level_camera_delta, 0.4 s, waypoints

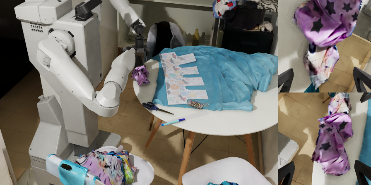R -40 1016 1760, 11 78 62, 95 -26 17, 89. L 4 1056 1941, 2 98 -20, -100 0 -9, 89. Camera 1140, 0 56 83, 100 0 0

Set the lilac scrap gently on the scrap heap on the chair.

R507529534502510488501 L505521502494480498500
